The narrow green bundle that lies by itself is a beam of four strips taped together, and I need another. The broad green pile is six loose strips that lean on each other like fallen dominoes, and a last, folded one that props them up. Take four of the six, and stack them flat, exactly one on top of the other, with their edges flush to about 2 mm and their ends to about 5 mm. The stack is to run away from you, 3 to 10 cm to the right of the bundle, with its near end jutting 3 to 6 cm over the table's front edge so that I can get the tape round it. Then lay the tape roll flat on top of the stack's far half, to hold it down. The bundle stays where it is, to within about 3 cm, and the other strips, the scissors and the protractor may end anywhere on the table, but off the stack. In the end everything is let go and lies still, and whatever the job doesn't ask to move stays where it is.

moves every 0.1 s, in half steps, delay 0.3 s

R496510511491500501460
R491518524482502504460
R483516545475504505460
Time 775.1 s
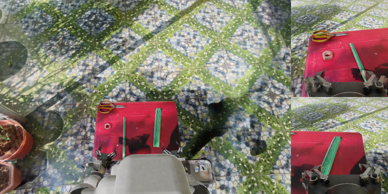C566 R543816312485557581599504515088e574742170 L444820310512560579599498486088e418741167

R480522554468504505472e512582590
R479520563467502507484e625558653
R482524560468502505493
R484536554461500503500e685490737
R485540556457500501500e634484742
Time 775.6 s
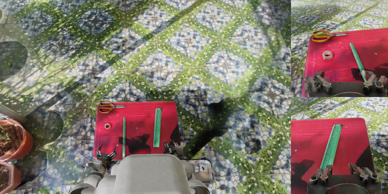C566 R540822319484574566599512510035e577754185 L444820310512560579599498486088e418741167

R494540562455500500500e589476733
R497540565457502501500e551470713
R500536568461504501500e521466685
R500532558468504499500
R503522539481502499500
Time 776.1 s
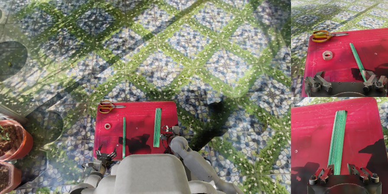C566 R533830331479590538598521504032e606754231 L444820310512560579599498486088e418741167

R498520527485500501500e499468578
R497522520482500502500e501462579
R504518529485502499500
R502516524487502500500
R499514515489502500500e494472551
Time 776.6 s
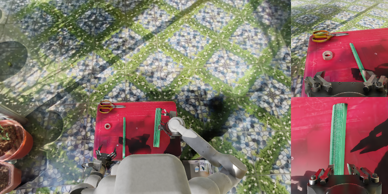C566 R531836340477596516597524497032e608747262 L444820310512560579599498486088e418741167

R504508512
R505508510494500500500
R499510508491500501500e494478534
R499510515492502499500
R500510513494502500500
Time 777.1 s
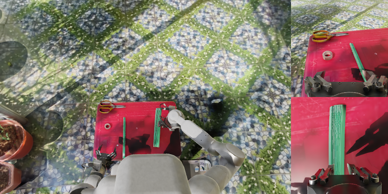C566 R531839344477597508597524493032e607741275 L444820310512560579599498486088e418741167

R500508506e497480525
R503502503e501482515
R504500501
hold
hold
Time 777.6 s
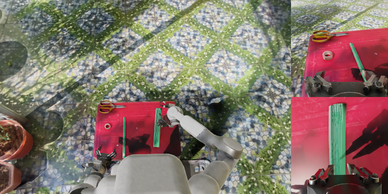C566 R530841346476597502597524491032e605738281 L444820310512560579599498486088e418741167

hold
R499506502
R499512502500502500500
R498516499499504497500e495484519
R499512497e500476523
R499506502
R499506502
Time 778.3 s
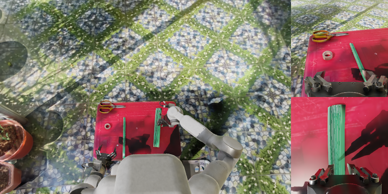C566 R530843346476597503597524490032e605737282 L444820310512560579599498486088e418741167

R498510499
R498510499e499478521
R499508497e499478519
R504502501
hold
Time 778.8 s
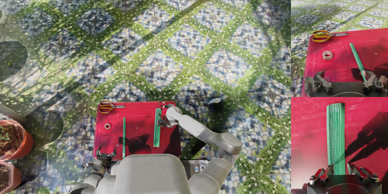C566 R530845347477597503597523489032e604734285 L444820310512560579599498486088e418741167

hold
R500502500499500497495
R497502501500500496495
R497502501501498498495
R496502499500498500495e498478518
R498502499500500500495e499474521
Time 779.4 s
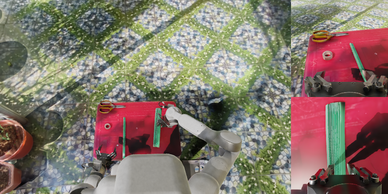C566 R530845347478597502597522489029e604731288 L444820310512560579599498486088e418741167

R501502498500500500495
R498502499499500502495
R498502499499500502495
R500502500499500502495e500482513
R499502497499500502495e501476515
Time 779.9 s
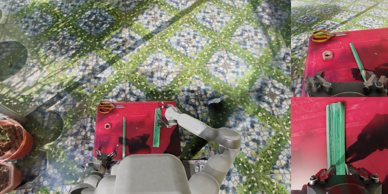C566 R529846347478597503597523490021e603728291 L444820310512560579599498486088e418741167

R500502500501500503495
R496502500500500504495
R496502499500500504495
R498502499499500502495e498478516
R501502498499500502495e495474519
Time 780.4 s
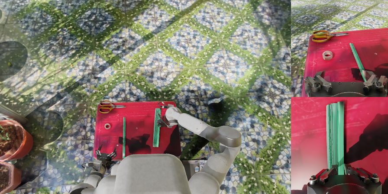C566 R529846347476597503597524490015e603726292 L444820310512560579599498486088e418741167

R501504498500500500508
R505500498500500496500
R508494496498500489500
R514496497497500480500e477476534
R513496500499500474500e465476543
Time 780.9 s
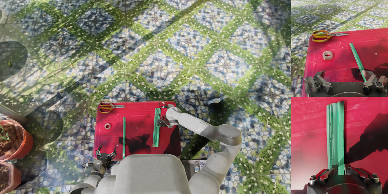C566 R528846347475597503596525490014e602724294 L444820310512560579599498486088e418741167

R514498503500498472500
R512502502498500476500
R509504505499500487500
R508506507
R509506505
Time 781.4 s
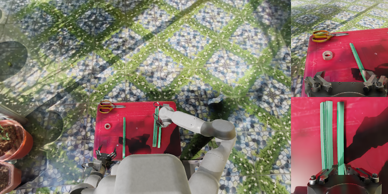C566 R532846346495600500599505490014e597722300 L444820310512560579599498486088e418741167

R509504505
R509492505
R509480503
R507482505
R502490507
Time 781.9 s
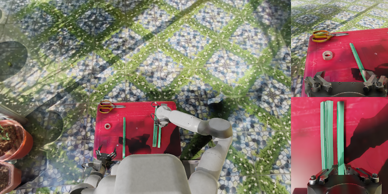C566 R532846346499600499599501490015e594723302 L444820310512560579599498486088e418741167

R500496504
R500496504
R502496505
hold
hold
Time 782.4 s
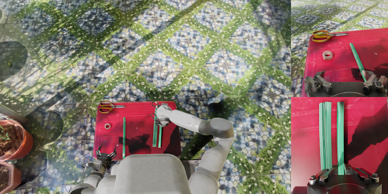C566 R532844346500600499599500490015e595721302 L444820310512560579599498486088e418741167

hold
hold
hold
R485486490500500500490 L495506513497502501493
R468472482500498500490 L493512525493504502493
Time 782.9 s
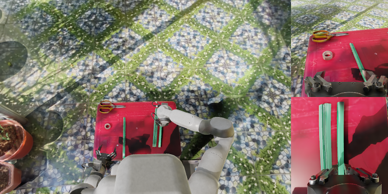C566 R533844346499600500599501490015e595720302 L444820310512560579599498486088e418742168

R447472472500494500490 L488514538493506502486
R435478468502494501490 L488512545492506504486
R438484466 L485512539494504504486
R442490466499494502490 L489510541495504502487e468528546
R439494463500494500490e477534500 L488516538492506504491e462528552
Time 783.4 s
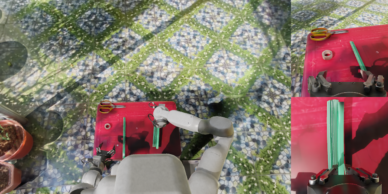C566 R526840342500600500600500491014e594720303 L443823314514565575599498483076e415746173

R441496463e478538496 L488512538494506504495
R437500462497496501490 L492512540493506502500
R439500464499494502490 L492516540491506501500
R442500466 L489512541493504502500e462516556
R443504464500496500490 L490514539492504504500e457512559
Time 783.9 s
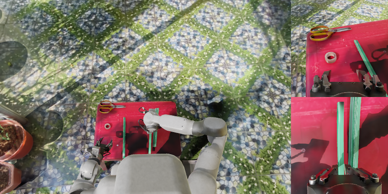C566 R512838334500600500600500495014e588725305 L440826323515570570598500479060e409753184

R439508464500494500490e457534501 L487516540492508505500
R443510464e460532500 L489512536493506502500
R447516465498498499490 L489514536493504502500
R449516470500496500490 L491518535492506504500e450496565
R455518471 L492516533494506504500e436482570
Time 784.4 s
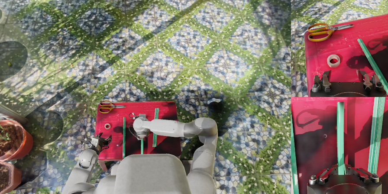C566 R497839325499600500600501499014e579730306 L438830333517575564597500475060e401758198

R475514482 L489510524497504503500
R483514489499498497490 L494512521495504502500
R490516492 L494516523493504502500
R488516491 L491514524495504502500
R492514493 L491512518497502503500
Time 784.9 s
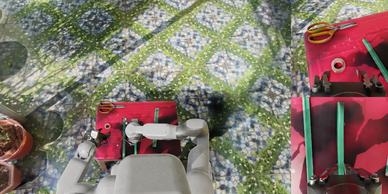C566 R486842319499600500600501501014e570735307 L436834340518579559596499471060e391757211

R493512495 L495510513497502503500e471482538
R497508497 L497506509e468476535
R499506497 L494506511497502501500
R498508499 L497510509497502501500
R498510499 L496510511497502501500e479484533
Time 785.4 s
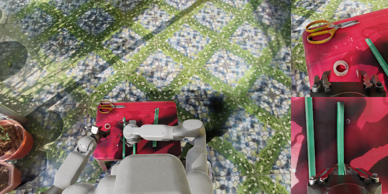C566 R484845317500600500600500502014e567737307 L435837344518581555595499469060e385754221

R500508500 L497510509e473476537
R501504498 L493504508
hold
hold
hold
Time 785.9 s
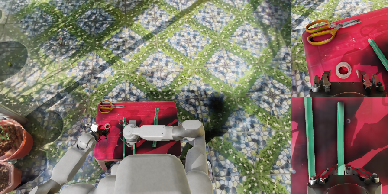C566 R483846317500600500600500501014e566738306 L434838346519582554595499468060e381750228

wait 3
R500500500500498500514 L503510510497502501495
R500498500500498500513 L508520518497502501495
R499486502500500500510 L509526516500500500492
R499474502 L507530505501500498492e490490528
R513454505 L503522499500500500492e479478528
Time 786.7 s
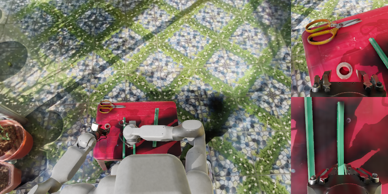C566 R484846317500600500600500502019e567737306 L434840348518583553595500467058e380750230

R528438506 L494514498499502504492
R533434508 L503508499500502500492
R540440506 L502506501500500500492
R551446506 L501504498500500500492e487484519
R555450507 L503504499500500500492e483478522
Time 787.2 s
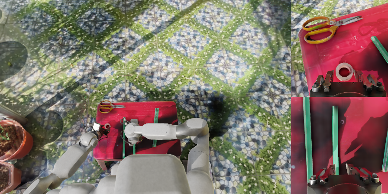C566 R488837317500600499600500502025e572733307 L435845349518583553595500467045e379749235

R555450507 L499504497499502502495
R557452506 L501502498498500499495
R559454507e558452487 L499502497498500499506
R557454508e557450485 Le488484515
R559456509 Le487480519
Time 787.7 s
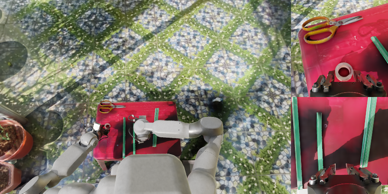C566 R501825318500600499600500502025e586725306 L435845349519582554595500467041e377746238

R558456504
R533472504 L517484494
R509486503 L533466491
L561462491e496492518
Re500482506 L574470489e502500524
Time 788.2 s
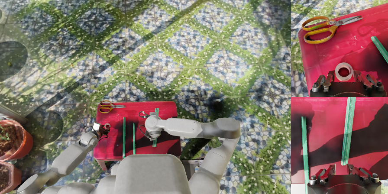C566 R515815320500600499600500502025e599715301 L435845349518583553595500467041e376744240

Re499480508 L575476487
L576482485
L576488485
L576492484e516512532
L577496482e516510538
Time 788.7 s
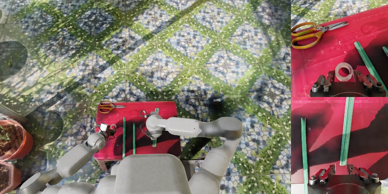C566 R516814320500600500600500502025e600712302 L448839346518583553595501468041e378746242

L575496487
L576498485
L568504484
Re498486506 L559506485e518506539
Re498486506 L548508486e509498544
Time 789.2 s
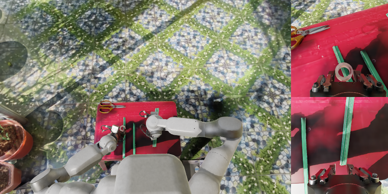C566 R516814320500600500600500502025e600712302 L466838343518583553595500468041e384752247

L535506492
L528504493
L517504494
L512504496e496486533
L510506495e494484538
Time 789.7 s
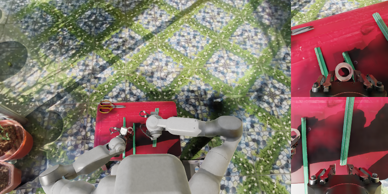C566 R516814320500600500600500502025e600711302 L478839340519583553594500467041e389756253

L510506497
L508508496
L510508495
L510506497e500490528
L505504498e495484530
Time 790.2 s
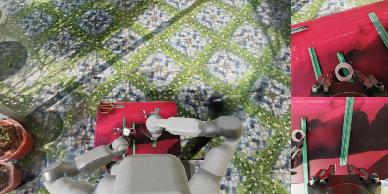C566 R516814320500600500600500502025e600710302 L482840339519583553594500467041e391756257

hold
L494502498
L492502497
L492502497
L496500500
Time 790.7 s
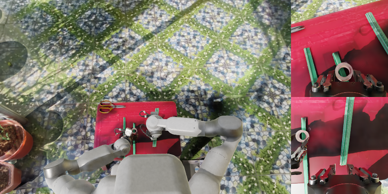C566 R516814320500600500600500502025e599710303 L485841339519582553594499467041e392756260

hold
hold
hold
hold
L500506500
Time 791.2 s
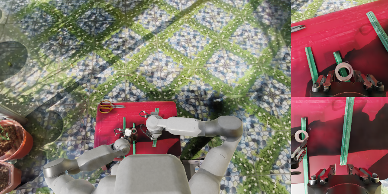C566 R516814320500600500600500502025e599710303 L484841339519583553595500467041e391755260

L502512501
L503512499
L503510497
L503506499e500494513
L503506497e498494512
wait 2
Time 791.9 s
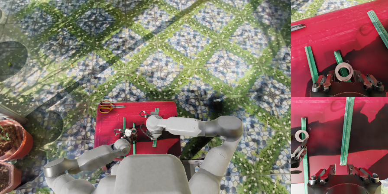C566 R516814320500600500600500502025e599710303 L484843339519583553595500468041e392755261

hold
hold
L497500501500500500520
L497500501500500500520
L500500500500500500515
L503498499
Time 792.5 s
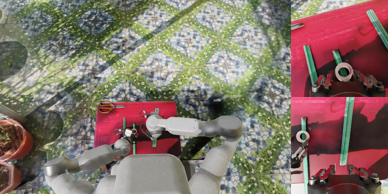C566 R516814320500600500600500502025e599710303 L484843339519583553595500467043e391754262

L490462492
L480424484e461464501
L469406480e446450495
L463410473
L475448480
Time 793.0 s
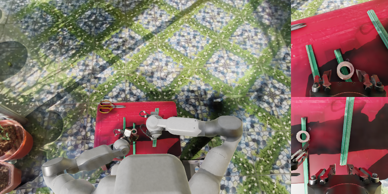C566 R516814320500600500600500502025e599710303 L482839337518583553595500468060e389753261

L495478496
L503496499
hold
hold
hold
